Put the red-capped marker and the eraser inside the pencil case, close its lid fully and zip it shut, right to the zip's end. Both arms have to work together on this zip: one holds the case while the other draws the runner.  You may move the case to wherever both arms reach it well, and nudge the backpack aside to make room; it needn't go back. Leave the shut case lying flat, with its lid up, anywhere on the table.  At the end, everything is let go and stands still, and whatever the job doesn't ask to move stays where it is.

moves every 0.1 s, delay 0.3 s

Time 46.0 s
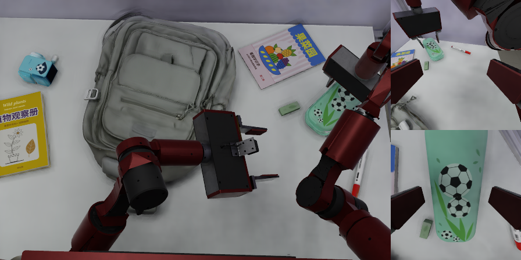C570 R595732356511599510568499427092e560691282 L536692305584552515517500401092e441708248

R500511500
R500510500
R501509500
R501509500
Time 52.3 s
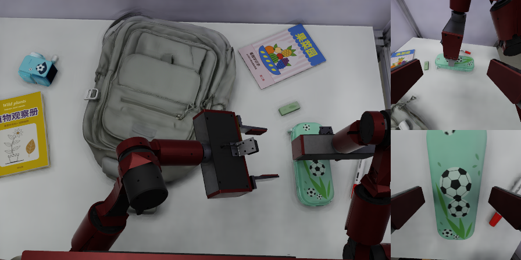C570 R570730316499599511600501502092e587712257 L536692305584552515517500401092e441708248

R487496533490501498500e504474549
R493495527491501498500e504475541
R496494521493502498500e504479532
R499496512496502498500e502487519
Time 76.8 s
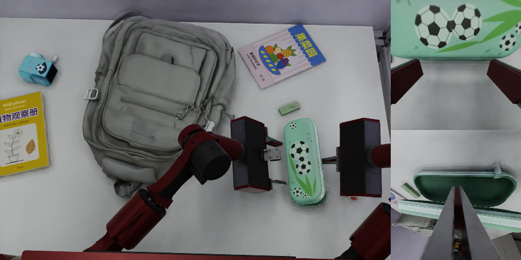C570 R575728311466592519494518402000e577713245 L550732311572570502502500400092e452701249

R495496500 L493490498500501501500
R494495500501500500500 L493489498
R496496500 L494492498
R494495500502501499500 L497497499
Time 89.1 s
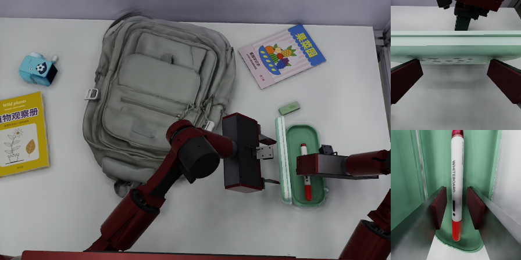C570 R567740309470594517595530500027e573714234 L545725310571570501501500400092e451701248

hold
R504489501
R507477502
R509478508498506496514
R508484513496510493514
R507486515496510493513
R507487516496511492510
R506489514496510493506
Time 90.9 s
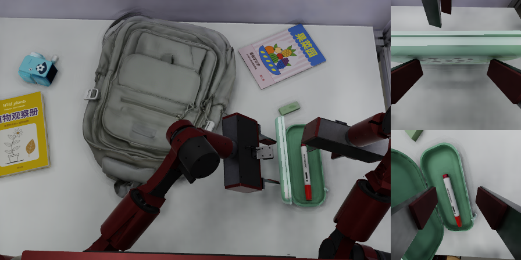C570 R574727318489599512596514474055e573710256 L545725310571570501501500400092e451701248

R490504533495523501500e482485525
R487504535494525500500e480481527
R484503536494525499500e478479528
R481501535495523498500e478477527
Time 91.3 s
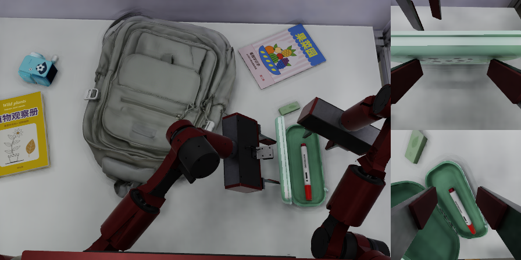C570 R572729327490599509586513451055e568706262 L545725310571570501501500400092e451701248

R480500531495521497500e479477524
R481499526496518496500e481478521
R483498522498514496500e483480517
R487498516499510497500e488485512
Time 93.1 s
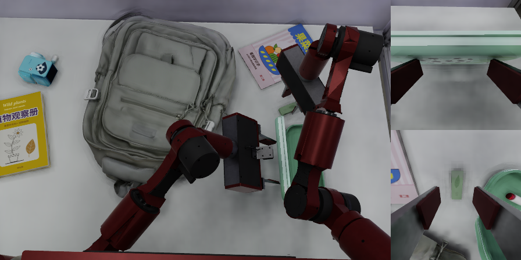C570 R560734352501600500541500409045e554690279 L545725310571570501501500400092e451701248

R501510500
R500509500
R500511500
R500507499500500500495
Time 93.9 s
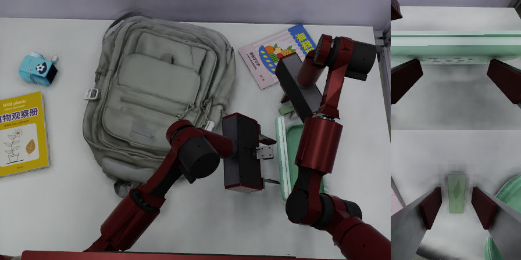C570 R561742352501600500540500408042e555692277 L545725310571570501501500400092e451701248

R500500500500500500490
R500500500500500500490
R500500500500500500490
R500500500500500500490
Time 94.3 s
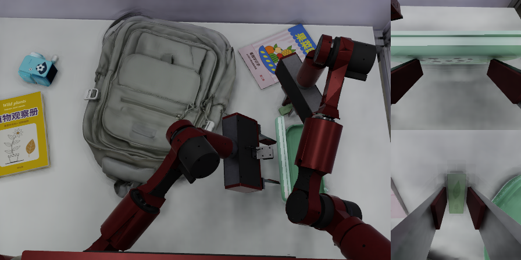C570 R561742352501600500540500408024e555692277 L545725310571570501501500400092e451701248

R500500500500500500495
R500500500500500500495
R508477500500500500495
R515455501500500500505
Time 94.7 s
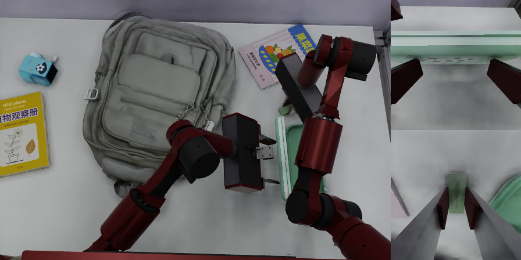C570 R561742352501600500540500408020e555692278 L545725310571570501501500400092e451701248

R510470502
R503492501
hold
hold
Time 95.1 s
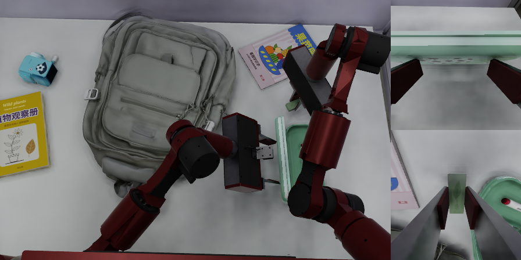C570 R564732352500600500539500408020e556691280 L545725310571570501501500400092e451701248

hold
R501501494500503500500e498502495
R503503480500511500500e493508483
R504505465500520500500e487512471
R506505455500524501500e484513464
R506504456500522501500e485511465
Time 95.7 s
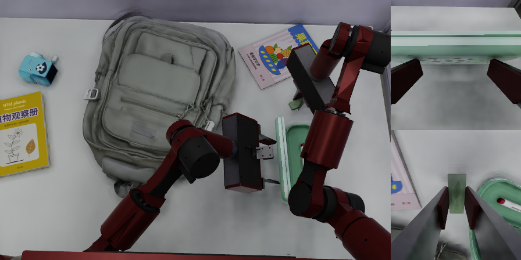C570 R566732349501600500532500405020e554692277 L545725310571570501501500400092e451701248

R504503469499515500500e490506476
R502502487499505500500e496502490
R500500498
hold
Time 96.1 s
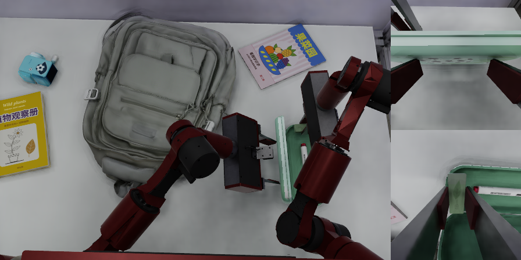C570 R568733333500600500504500400020e550696267 L545725310571570501501500400092e451701248

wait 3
R500503500
R499505500
R498508500
R498511499
R499509499
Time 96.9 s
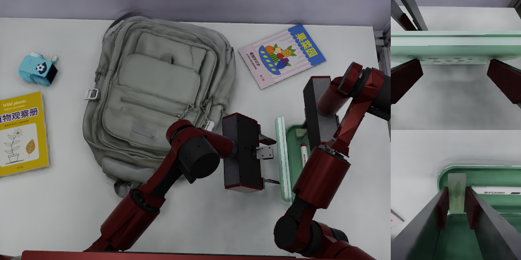C570 R568734332500600500502500400020e549696265 L545725310571570501501500400092e451701248

R499507500
R499504501501501500514
R500501500501501500508
hold
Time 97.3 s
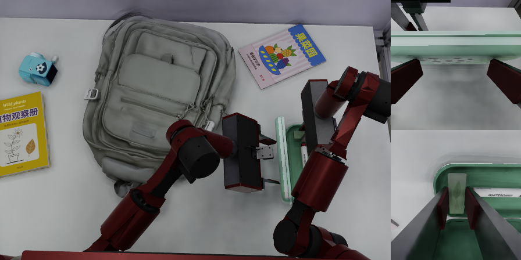C570 R568738331500600500502500400020e548697263 L545725310571570501501500400092e451701248

hold
hold
hold
hold
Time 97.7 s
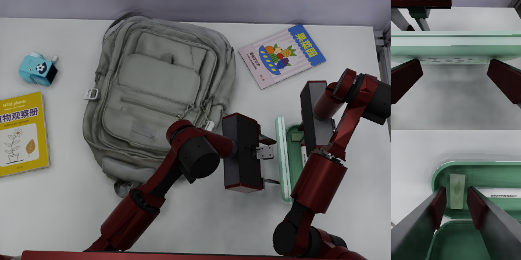C570 R568738331500600500501500400029e548697263 L545725310571570501501500400092e451701248

hold
hold
R506477495
R512455490
R508471495
R503493500
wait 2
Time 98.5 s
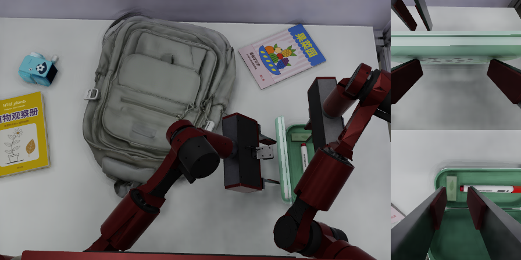C570 R570727329499600501500501400029e549696265 L545725310571570501501500400092e451701248

hold
R503502497e504504497
R510508487501501500500e514514488
R519514474502501501500e527525476
R526516462502500501500e539532464
R527516450502497500500e547533453
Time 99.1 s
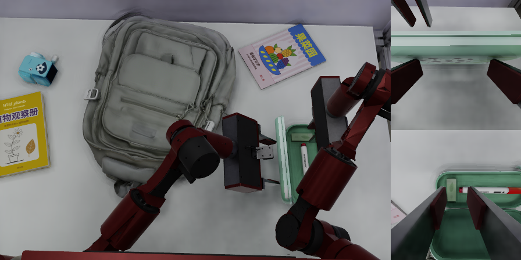C570 R571728327499600501500501400029e551698264 L545725310571570501501500400092e451701248

R525513442502494499500e552530445
R519509440501491498500e550523444
R513507440499489498500e545515446
R508504450498490499500e536508457
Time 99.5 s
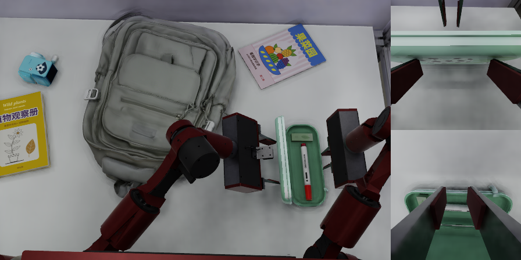C570 R581734307498600505504505400029e569710245 L545725310571570501501500400092e451701248

R505502468499494499500e523504473
R502501487e509501489
R501501497
hold
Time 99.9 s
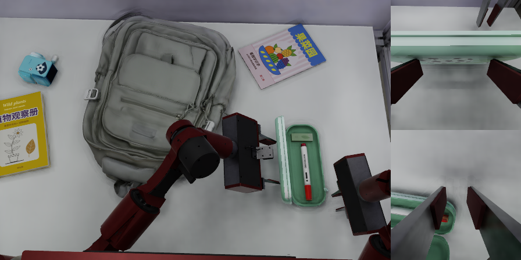C570 R585736287499600503517503402029e583716228 L545725310571570501501500400092e451701248

hold
hold
R501500503500500500494 L504495501500500497500
R501500505500500500494 L509491501501500494500
R501499503 L506494500501500496500
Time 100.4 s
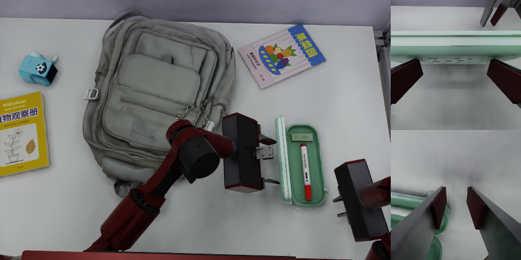C570 R585736285500600504518504402029e585716226 L545725310571570501501500400092e451702248

R501499502501500500493 L507497500500500496500
R501500503501500500493 L512497500500500494500
R501500503 L511497500500500495500
R501500503500500500494 L511498500500500495500
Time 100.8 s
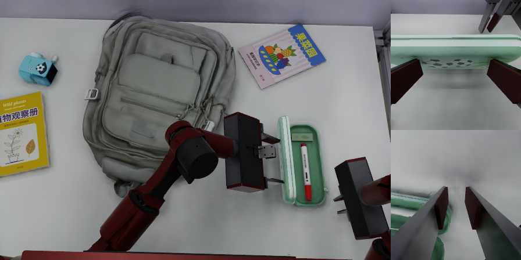C570 R585736287500600504518504402021e585716227 L547722310575566502501501400092e451702247

R501500504501500500494 L513498501500500493500
R501500503 L511499500500500494500
R501500503500500500495 L511501500500500495500
R501500504 L513502500500500494500
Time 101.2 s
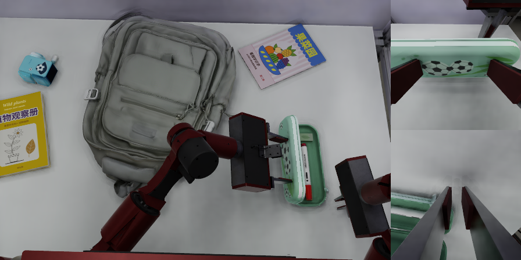C570 R585736288500600505518505402013e585716228 L552721310581559502501501400092e451702246

R501500503 L511501501500500495500
R501500503501499500494 L511502500500500496500
R501500504501499500495 L513503500500500496500
R501500503 L510503501
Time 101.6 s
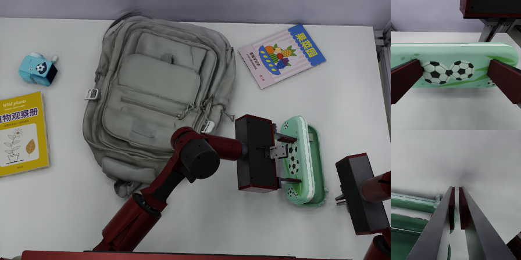C570 R586736289500600505518505402005e586716229 L558722310586551501501500400092e451702246

L510503501
L512505500500499499500
L509504500
L507503497500493500500
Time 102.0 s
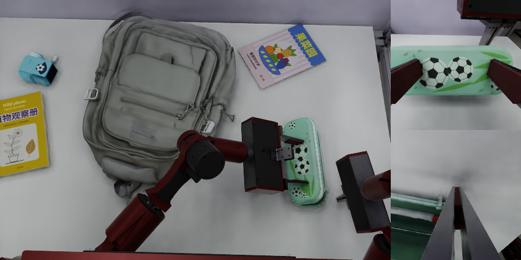C570 R586736290500600506519506402000e586716229 L562723310587548501501500400092e452701245

L507502495500488500500
L507503493499489500500
L505506496499494500500
L503506498
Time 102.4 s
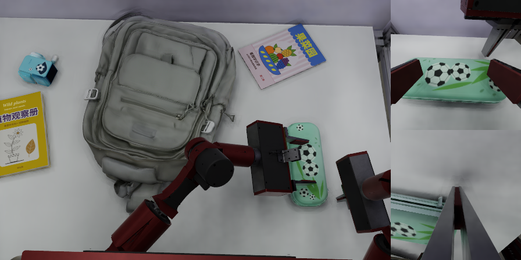C570 R586736290500600506519506402000e586716229 L566725309588548508509500400092e454700242

L502506499
L502506500500499500500
L501506500
L501505499500499500500
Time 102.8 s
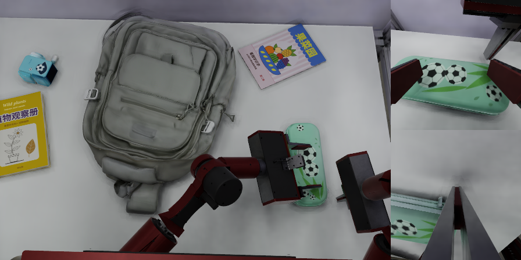C570 R586736290500600506519506402000e586716229 L568727308587548514516499401092e457699234

L501503500
L500503500e495503503
L499503499e494504503
L499503499
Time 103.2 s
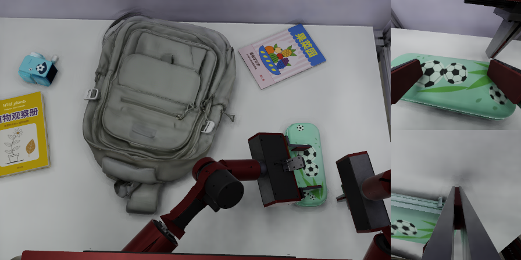C570 R586736290500600506519506402000e586716229 L568729308587548515518499402092e456699234

L499503499
L499503499
L499503499
L499503498
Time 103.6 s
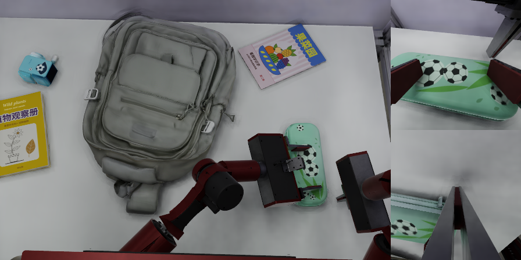C570 R586736290500600506519506402000e586716229 L568729308587547516518500402092e455700234

L499504498
L499504498
L498504499
L498505498
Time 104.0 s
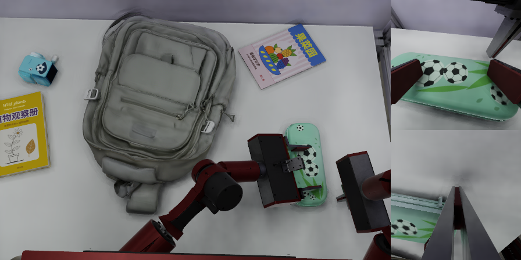C570 R586736290500600506519506402000e586716229 L568729308587546516518500402092e455700234

L499506498
L498506498
L498505498
L499505498
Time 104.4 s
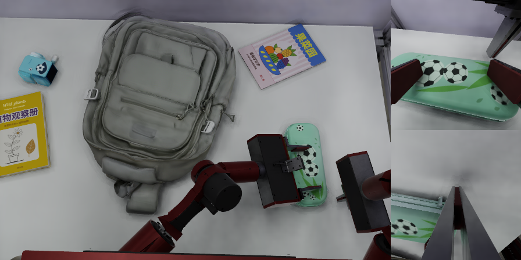C570 R586736290500600506519506402000e586716229 L568729308588545517519500402092e454701234

L499504498
L498504498
L498504498
L499504498
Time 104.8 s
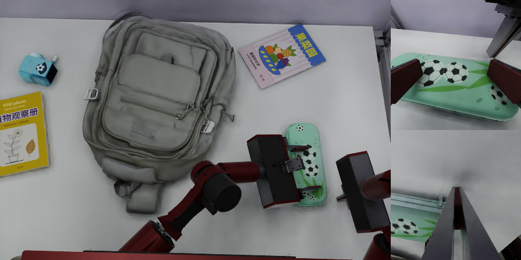C570 R586736290500600506519506402000e586716229 L568729308588545517519500402092e454701234

L499505498
L499504498
L498504498
R497505501499500500500 L498504498
R493510502497500500500 L499504498
R491511502496500500500 L499505498
R495507501 L498505498
R494504501498500500500 L498504498
R490505502 L499504498
R492503508 L499505498
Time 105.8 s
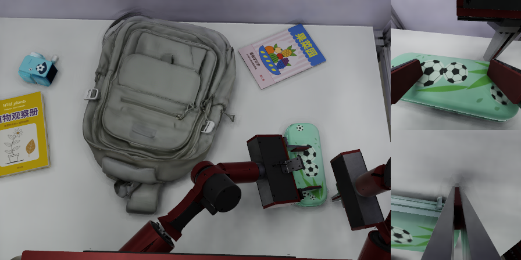C570 R584740291500600502519502402000e585716230 L568729308588545517519500402092e454701234

R496501512 L499504499
R498500514 L499504498
R498500514 L498505498
R498499514 L498504498
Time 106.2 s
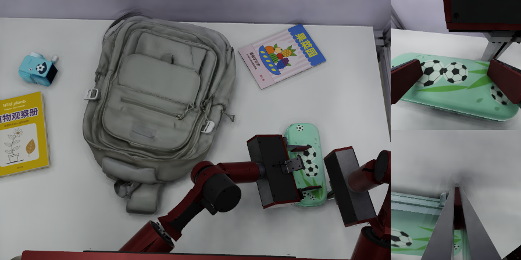C570 R582741294500600501519501402000e583716232 L568729308588545517519500402092e454701234

R499499514 L499504498
R499500509 L499505498
R498500509 L498504498
R498500512 L498504498
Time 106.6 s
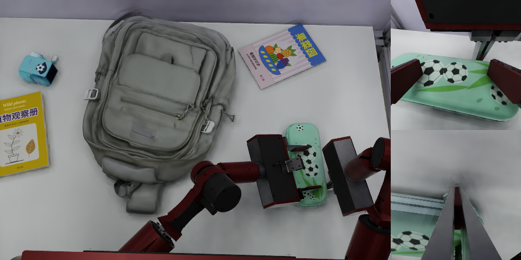C570 R582741300501600500519500402000e583716237 L568729308588545517519500402092e454701234

R498499515 L499505498
R498500515 L499504498
R498500509 L499504498
R499499509 L499505497
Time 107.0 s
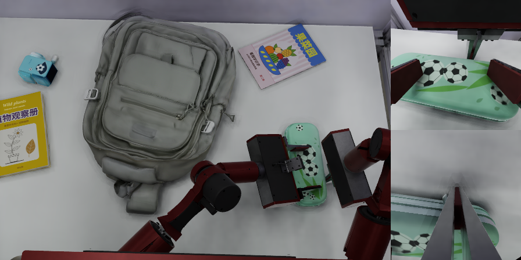C570 R582741304501600500519500402000e582715241 L568729308588545517519500402092e454701234

R499500513 L499504497
R498499515 L499504498
R498499514 L499504498
R498500510 L499504497
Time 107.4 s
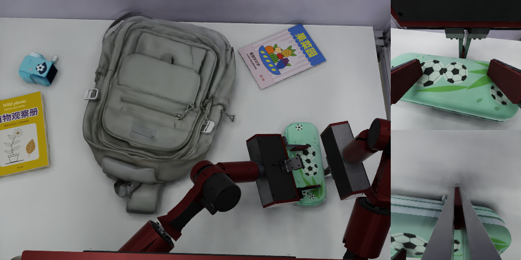C570 R582742309501600500518500402000e582714246 L568729308588545517519500402092e454701234

R502497504 L499504497
R506495501 L499504497
R507496500 L499505497
R507496500 L499505497
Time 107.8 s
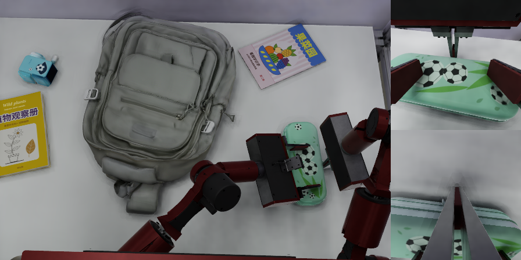C570 R582741313501600500518500402000e582714249 L568729309588545517520500402092e454701234

R506490487 L499504497
R505484474 L499504497
R502491483 L499505497
R500498497 L499505497
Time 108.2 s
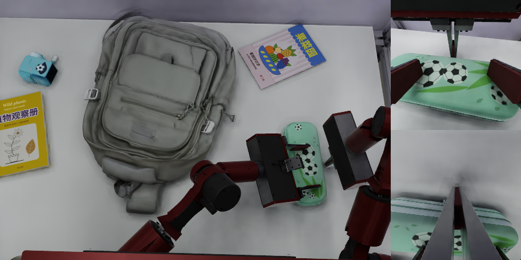C570 R583739312500600501519501402000e584713250 L568729309588545517519500402092e454701234

L499504497
L499504497
L499505497
L499505497
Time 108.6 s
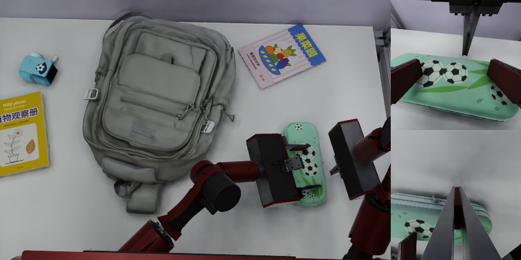C570 R584735307500600501519501402000e585714248 L568729308588545517519500402092e454701234

L499504497
L499504498
L499505497
R497505501499499500500 L499504497
R494511502 L499504498499500501500
R493512502 L499504498
R495508501 L499504497
R495507502500499500500 L499505497
R493508503 L499505498498501501500
R495505507 L499504498
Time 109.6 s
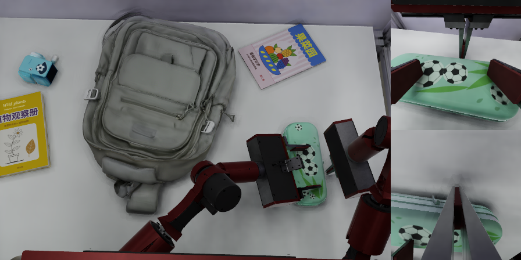C570 R582739308500600500520500402000e584714247 L568729308588545517520500402092e454701234

R497501512 L499504497
R498499514 L499504497
R498499515 L499504498
R498499514 L498505498
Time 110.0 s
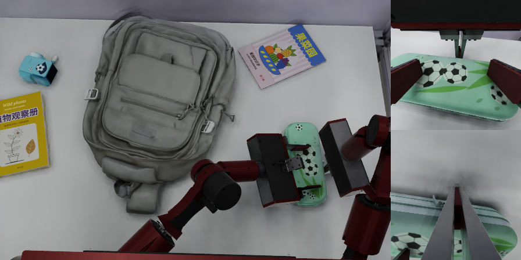C570 R581742310501600500520499402000e582714247 L568729308588545516519500402092e455701235

R498499509 L499504497
R498499510 L499504497
R499500513 L499505497
R499499515 L499504497
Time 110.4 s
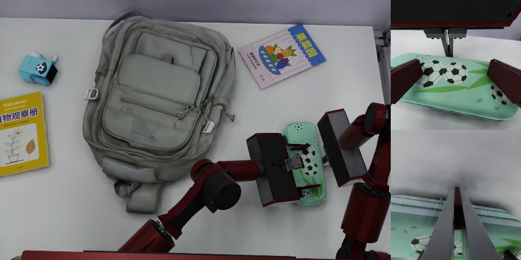C570 R581742315501600499520499402000e582713252 L568729309588545517519500402092e455701235

R498500514 L499504497
R499500514 L499505497
R499499514 L499505496
R498499515 L499504497
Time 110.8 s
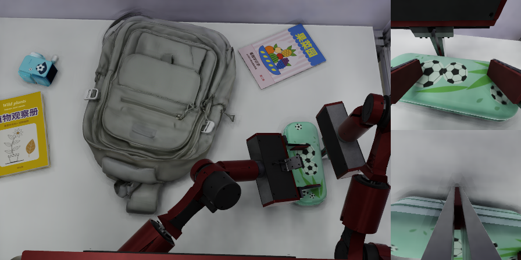C570 R581742321501600499520499402000e582711256 L568729309588545517519500402092e455701235

R499500515 L499504497
R499500511 L499505496
R499499511 L499505497
R499499513 L499504497
